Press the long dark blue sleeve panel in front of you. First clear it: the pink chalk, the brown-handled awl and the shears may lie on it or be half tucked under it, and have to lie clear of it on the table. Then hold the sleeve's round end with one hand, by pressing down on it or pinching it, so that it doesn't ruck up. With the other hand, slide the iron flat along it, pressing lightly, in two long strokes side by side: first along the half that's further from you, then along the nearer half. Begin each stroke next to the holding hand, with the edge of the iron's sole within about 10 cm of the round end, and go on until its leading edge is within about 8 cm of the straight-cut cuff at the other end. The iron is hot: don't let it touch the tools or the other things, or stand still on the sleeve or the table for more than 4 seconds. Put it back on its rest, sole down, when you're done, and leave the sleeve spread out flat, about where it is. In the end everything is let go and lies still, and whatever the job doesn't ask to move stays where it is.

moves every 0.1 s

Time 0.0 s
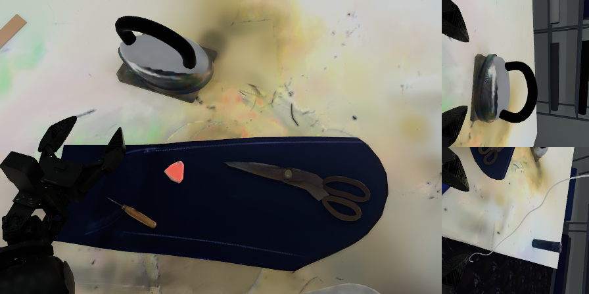C569 R612655273473557578594500533093e593668178 L417690335529528592595500470092e425682195

R487505504499497500468
R475511508499493499468
R456519514498488498472
R444525518498485498484e496499492
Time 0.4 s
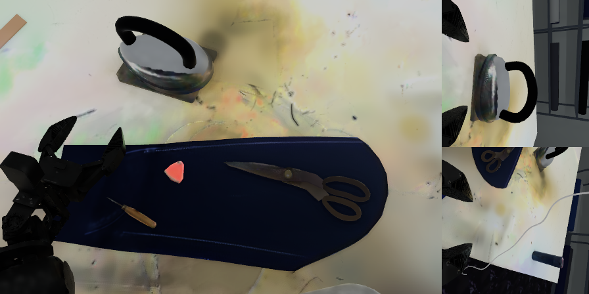C569 R604659276468558575592499540064e591669178 L417690335529528592595500470092e425682195

R436527519497483498500e500497493
R436529517496483498500
R434528519497482498500
R434528519497482498500
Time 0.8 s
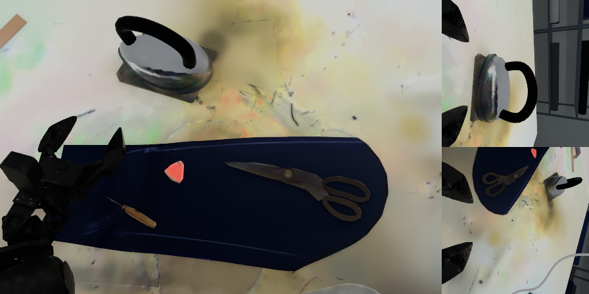C569 R576671285452562562578498562061e593668179 L417690335529528592595500470092e425682195

R435527519497483498500
R435526519497482498500
R435527519497482498500
R436527519497483498500
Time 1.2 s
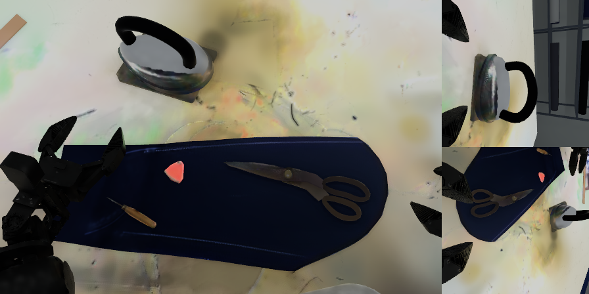C569 R550681293441566547561498579061e600668192 L417690335529528592595500470092e425682195

R435527518497483498500
R436527519498482498500
R438526519498483498500
R441526518497484497500
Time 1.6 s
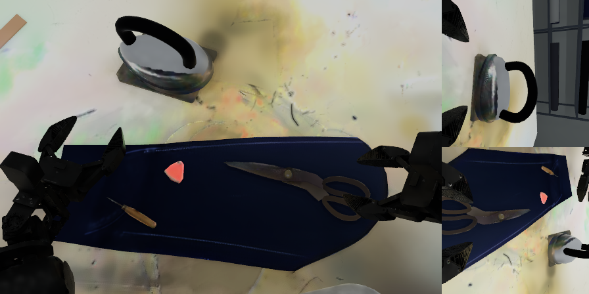C569 R526692301434569530542500591061e600669211 L417690335529528592595500470092e425682195

R454519515498487498500
R466513512499491498500
R484507506500496499500
R494502501
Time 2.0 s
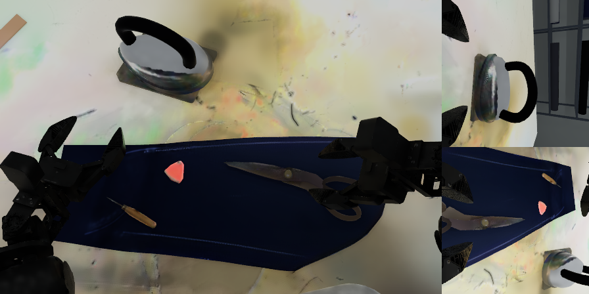C569 R514697304433570522531500595061e597669223 L417690335529528592595500470092e425682195

hold
hold
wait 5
R496508502
R492516503
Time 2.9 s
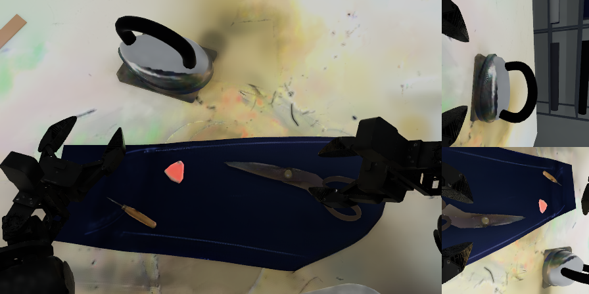C569 R514699305433570523532499595061e597669223 L417690335529528592595500470092e425682195

R488523501
R487525501
R490524500
R494522499
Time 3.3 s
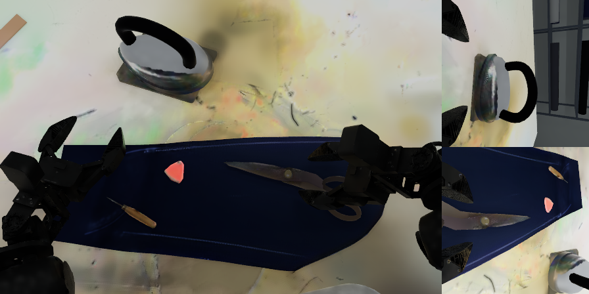C569 R510707306433570523532500595061e594672222 L417690335529528592595500470092e425682195

R497518499
R498516498
R499509498
R499504498
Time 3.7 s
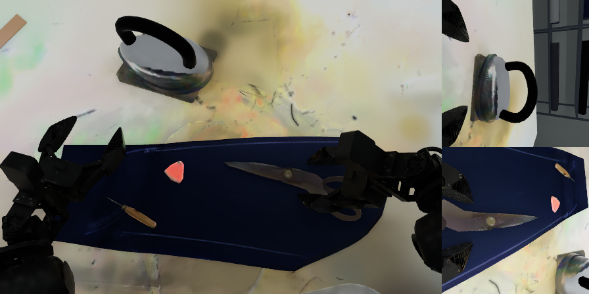C569 R510712306433571523532500595061e593672220 L417690335529528592595500470092e425682195

hold
hold
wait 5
R501498500500500500462
R503497499500500500462
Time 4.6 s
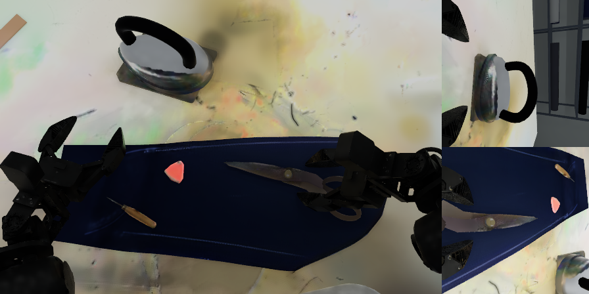C569 R510712306433571522531500595047e593672220 L417690335529528592595500470092e425682195

R502497499500500500469
R502498500500500500484
R501498500500500500483
R501498500500500500483
R501488501
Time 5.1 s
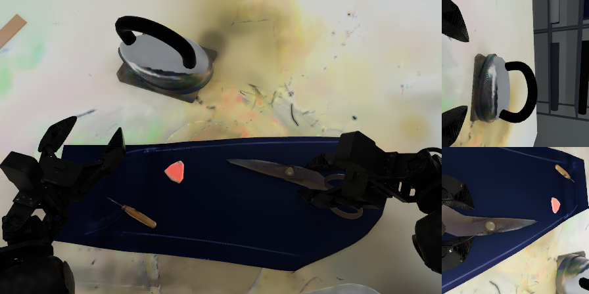C569 R510712305433571522532501595040e593672220 L417690335529528592595500470092e425682195

R501479501
R499473503
R498473503
R499483502
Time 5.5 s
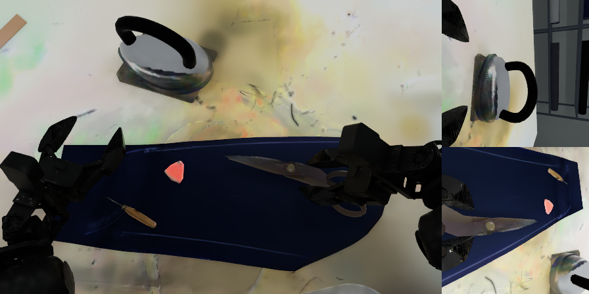C569 R510705305433571521532501595040e594671223 L417690335529528592595500470092e425682195

R499491503
R500496501
R500496501
R499496501
R499496501
R500497501
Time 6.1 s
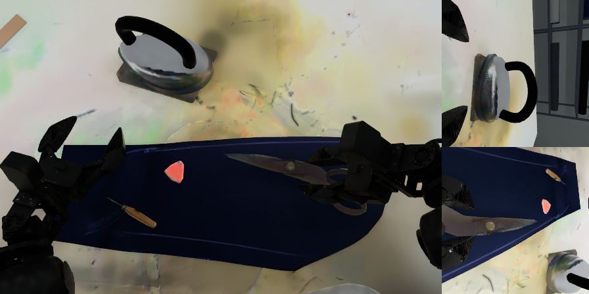C569 R510703306433571522532501595040e594671223 L417690335529528592595500470092e425682195

hold
hold
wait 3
R509500509
R517500518
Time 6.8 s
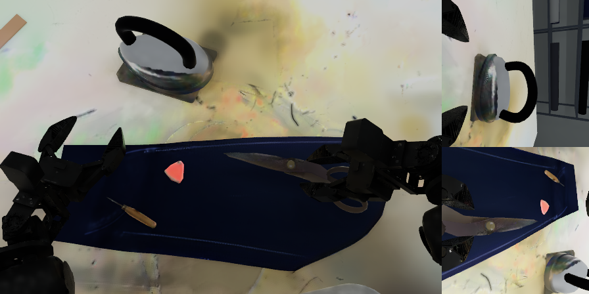C569 R512703307432570521531500595040e595670225 L417690335529528592595500470092e425682195

R533502534
R541502542
R549502549
R549502549
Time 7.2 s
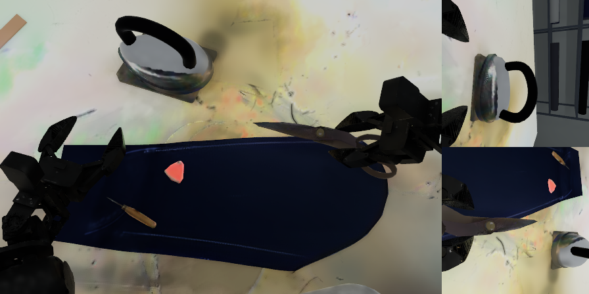C569 R527703323432570521530500595040e597666231 L417690335529528592595500470092e425682195

R549502549
R549502549
R540510540
R529519530
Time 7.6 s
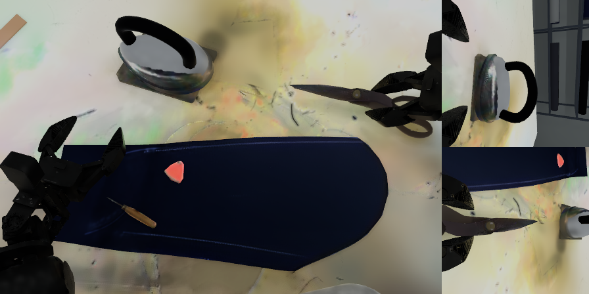C569 R544705341433570523531499595040e597660241 L417690335529528592595500470092e425682195

R513526512
R505525503
R500515499
R500509498
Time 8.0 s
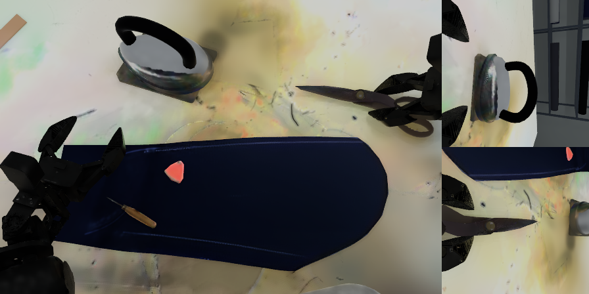C569 R546711343433571522531500595040e595660243 L417690335529528592595500470092e425682195

R500504499
R500504499
R500503499
R500503499
R500503499
R500502500
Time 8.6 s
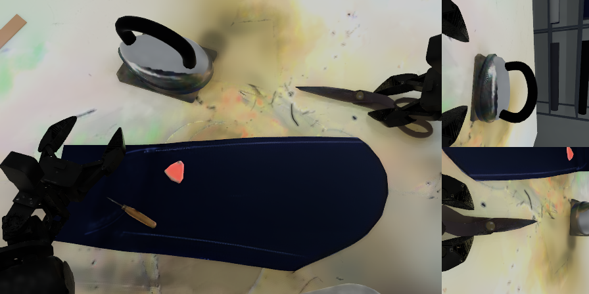C569 R546712343433571522531500595040e595661243 L417690335529528592595500470092e425682195

hold
hold
hold
hold
R500499500500500500520 L507503493497503502466
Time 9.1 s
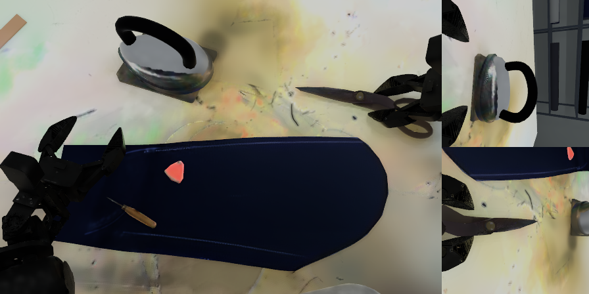C569 R546712343433571522532500595040e595661243 L417690335529528591595500470091e424681195

R500499500500500500520 L515506486493505504466
R501488500500500500517 L526508476489509506470e469488488
R503477499500500500508 L534510470486512508483e461484489
R504463496 L537513465484515510500
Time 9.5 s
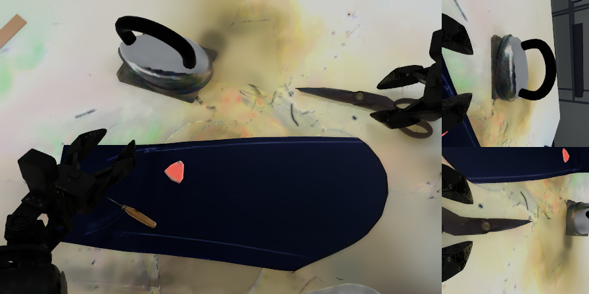C569 R546708343433571522531501595058e596660243 L425694326535543583592501460059e415678192

R504458492 L540512464484515510500
R499473471500497499500 L538511465485514509500
R494491451500495498500 L537510468486514508500
R491507437499493498500 L528506477490511506500
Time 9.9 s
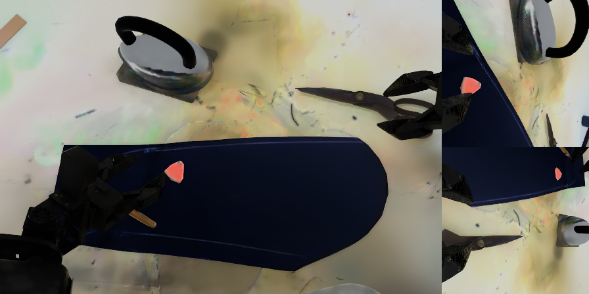C569 R545697329433572519527499596058e603659235 L441700311543567561581500442059e402673197

R490511436499492498500 L522503484493508505500
R492512439498490496500 L511501492497504502500
R492511442498488495500 L506498498
R494509456498489496500 L501500500
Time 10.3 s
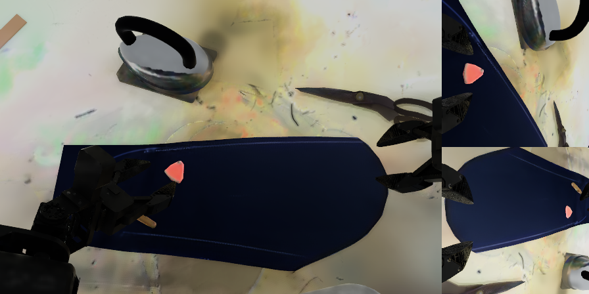C569 R542700307435575509513499599058e609659221 L445700308544570556578500438059e399672201

R496508467498491497500
R499505483499495498500
R500503492
R501502497
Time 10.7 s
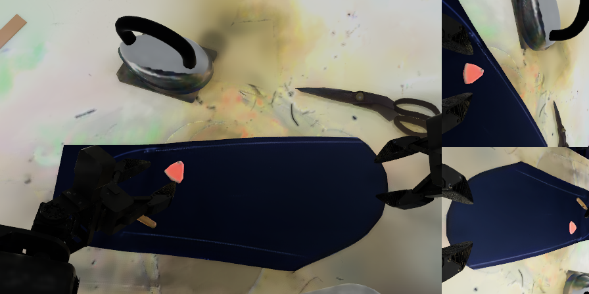C569 R541701301436576504507500600058e610659219 L445700308544570556578500438059e399672201

R500502497
R500502498
R500502498
R500502498
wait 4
L503511503
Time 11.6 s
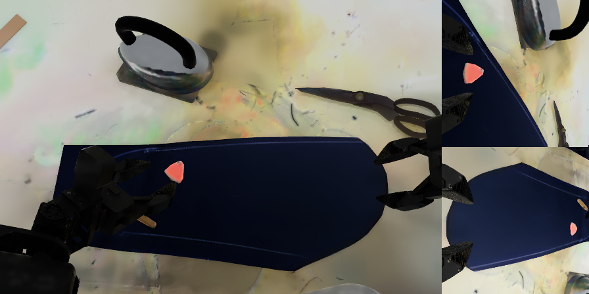C569 R541701301436577504507500600058e610659219 L446701309545570556578500438059e400672201

L506521507
L507530507
L507531508
L504524504
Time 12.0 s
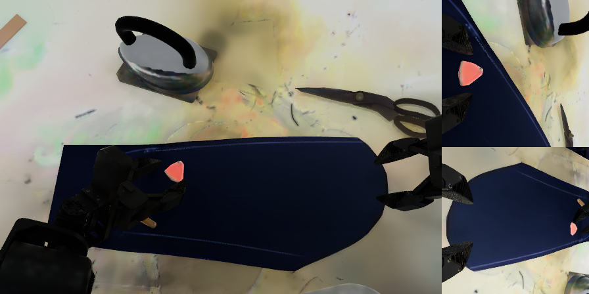C569 R541701301436577504507500600058e610659219 L448711312545570556578500437059e402673200

L501516501
L499507500
L499503499
L499502499
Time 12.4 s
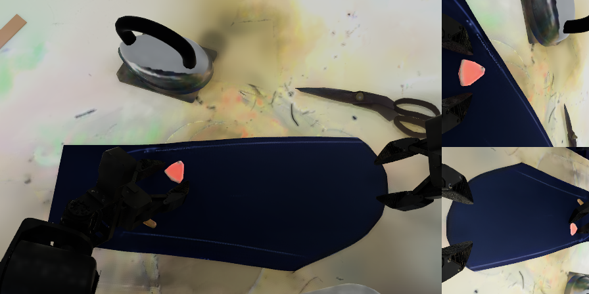C569 R541701301436577504507500600058e610659219 L449713312545570556578500437059e402674200

L499502499
L499502499
L499502499
L499502499
L499502499
L499501499
L499501500
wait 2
L498499499499500501468
L498497498499500501468
L498497499500500500473
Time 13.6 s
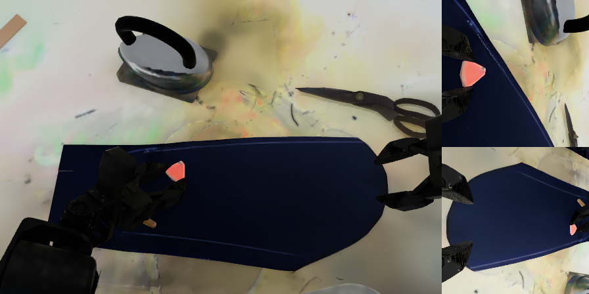C569 R541701301436577504507500600058e610659219 L449713312544570555578500437039e402673200

L498499500500499500487
L499499500500499500488
L500499501500500500488
L500490501
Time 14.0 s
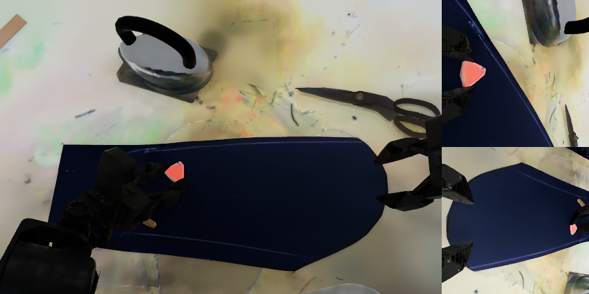C569 R541701301436577504507500600058e610659219 L448713311544571555578500438039e402673200

L500480501
L501474503
L502471505
L502480504
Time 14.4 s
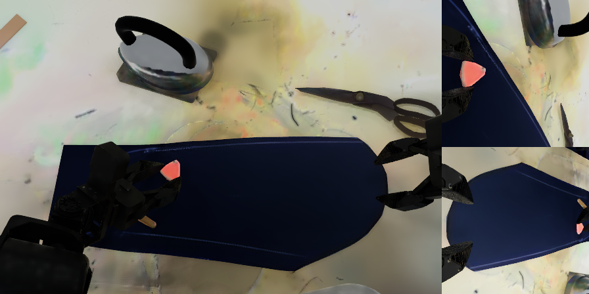C569 R541701301436577504507500600058e610659219 L448706311543572554579499438039e401673203

L502488504
L502494503
L503494503
L503494503
L503494503
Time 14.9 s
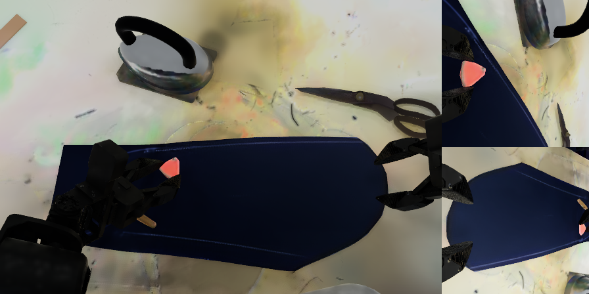C569 R541701301436577504507500600058e610659219 L448705311544571555579500438039e401673204

L502496502
L501497501
hold
hold
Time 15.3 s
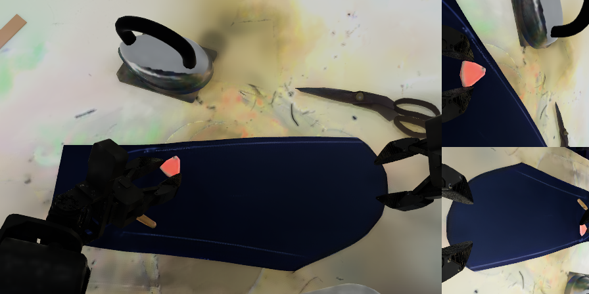C569 R541701301436577504507500600058e610659219 L448704312544571555578500438039e400673205

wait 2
L492501508
L483501516
L468503529
L461504536
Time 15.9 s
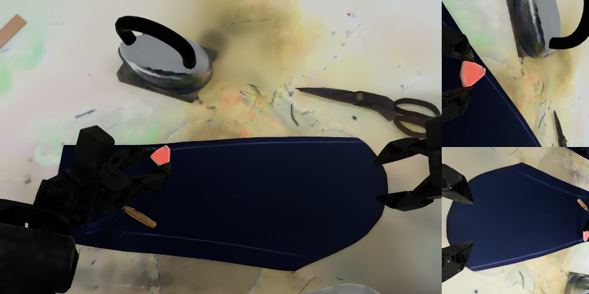C569 R541701301436577504507500600058e610659219 L441704319545570555578500437039e397671209

L454504542
L454504543
L453504544
L454505542
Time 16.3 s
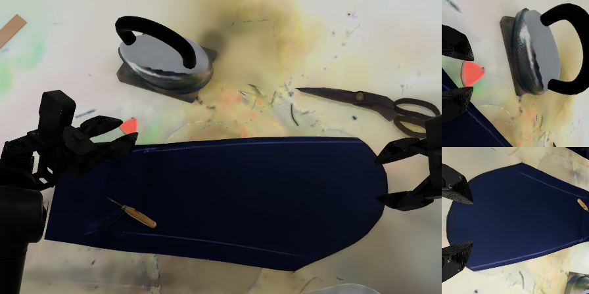C569 R541701301436577504507500600058e610659219 L423705336545570555578500437039e391666220

L460510536
L466514531
L481520516
L492521505
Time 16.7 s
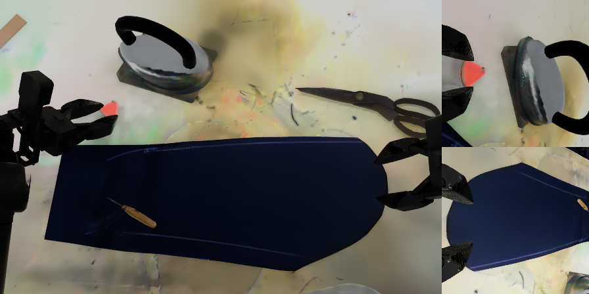C569 R541701301436577504507500600058e610659219 L412710346544570556578500437039e390662228

L500515499
L500508498
L499503499
L499503499
L499503499
L499503499
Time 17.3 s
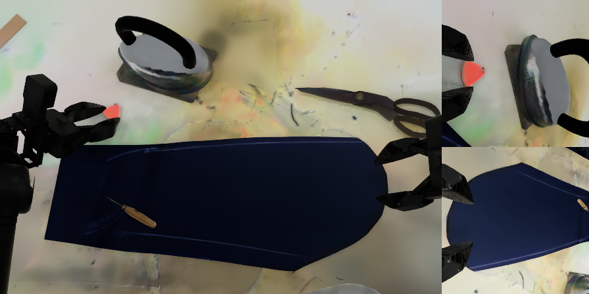C569 R541701301436577504507500600058e610659219 L412712346544570555578500438039e390663228

L500502499
hold
hold
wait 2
L500500500500500500520
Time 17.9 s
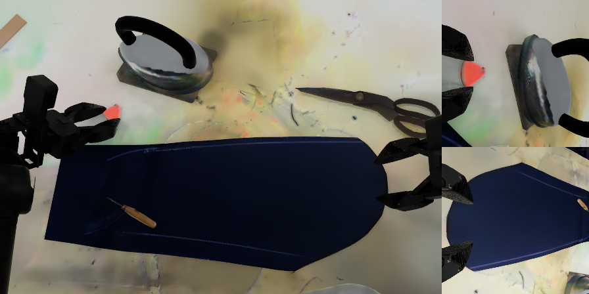C569 R541701301436577504507500600058e610659219 L412713346544571555578500438040e390663227

L500499500500500500520
L499487499500500500517
L498475497500500500507
L499465490501506500500
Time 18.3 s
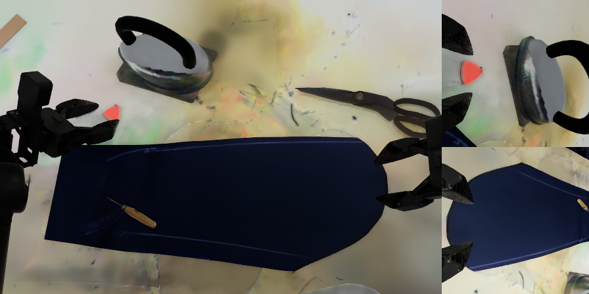C569 R541701301436577504507500600058e610659219 L412707344545571554577499437058e388661227

L502464482501513500500
L504478475500519501500
L507492471500523501500
L507502467499524500500
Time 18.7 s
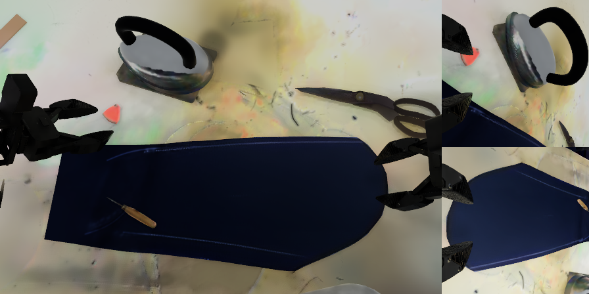C569 R541701301436577504507500600058e610659219 L416699334559570540556501417058e381654224

L507504466499524500500
L507503467499524500500
L508502467499524500500
L507501468500524501500
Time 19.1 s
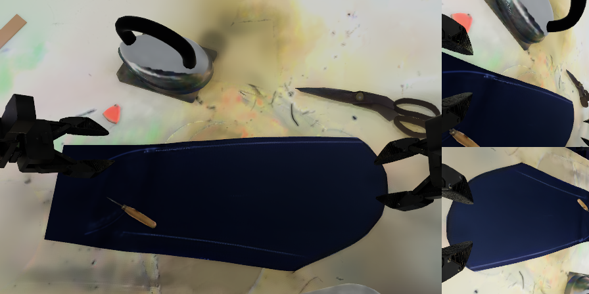C569 R541701301436577504507500600058e610659219 L420700320569570516523500403058e378650223

L508500470500524501500
L507500470500524500500
L508500470500524500500
L508500470500524500500
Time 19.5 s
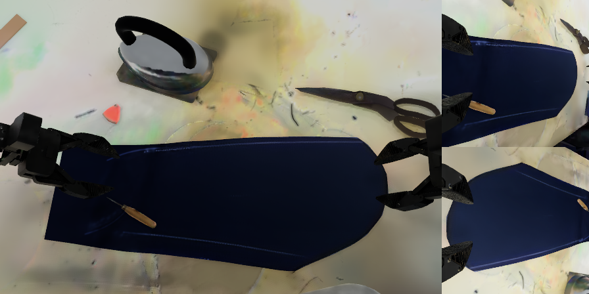C569 R541701301436577504507500600058e610659219 L424700307570571491487500401058e378648226

L509500470500525500500e497488513
L508500472500524500500e496487514
L505500471499523502500
L506500479499517500500
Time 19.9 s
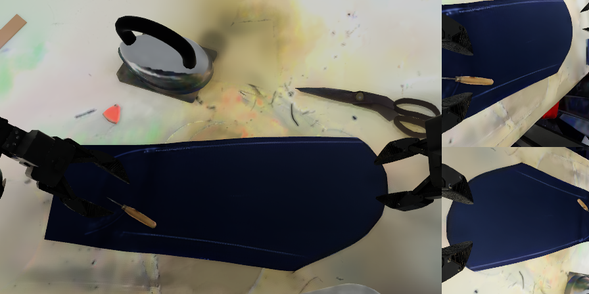C569 R541701301436577504507500600058e610659219 L427700295563571468456499410058e378646231

L505499486500512500500
L502499494500505500500e496490504
Le495489502
L498500499
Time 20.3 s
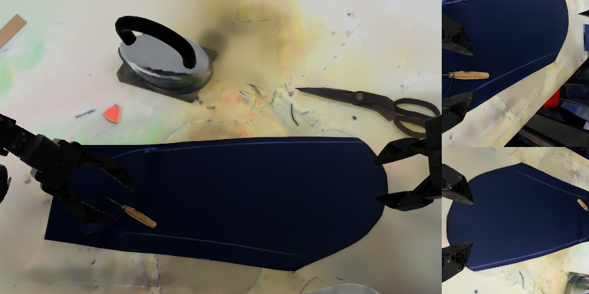C569 R541701301436577504507500600058e610659219 L428700292561571464450499414058e378644232

L499500500
hold
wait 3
L503508498500500500479
L506517495501500500479
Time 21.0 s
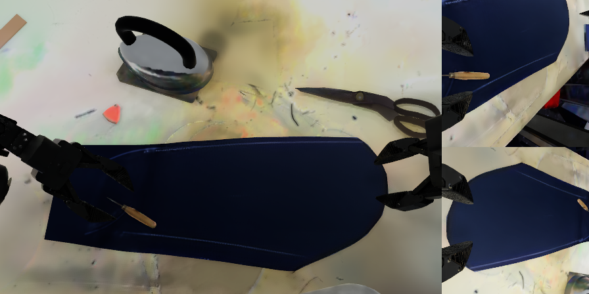C569 R541701301436577504507500600058e610659219 L429701292561571465450500414049e378645232

L509525492500501500483
L509527491499501500493e500499502
L507522495e499496504
L500516496
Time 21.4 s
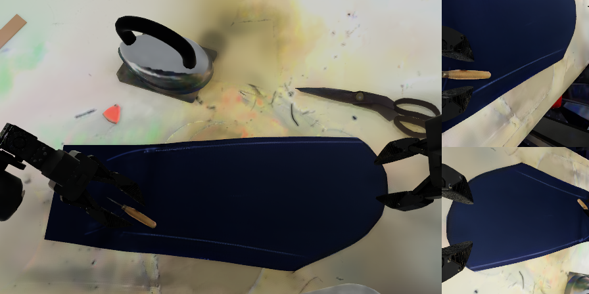C569 R541701301436577504507500600058e610659219 L431710290561571464449500414038e378645232

L500508499
L501503500
hold
hold
